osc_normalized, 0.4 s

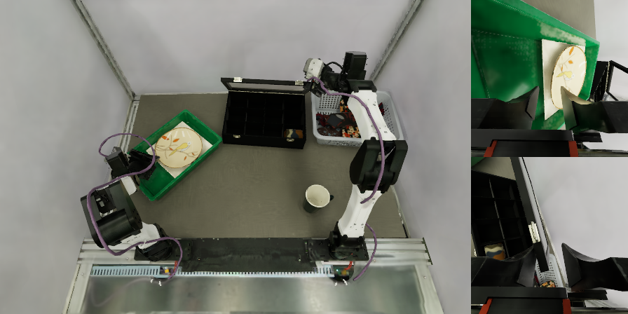R 554 -225 275, 62 69 -37, 73 -34 59, 52. L 335 381 63, 80 -2 -61, 53 -48 70, 46. Camera -147 12 958, 49 3 -87, 0 -100 -4

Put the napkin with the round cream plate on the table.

[-0.206, 0.024, -0.212, -0.333, -0.021, -0.039, -0.05, 0.086, -0.097, -0.106, -0.002, 0.004, 0.000, 0.00]
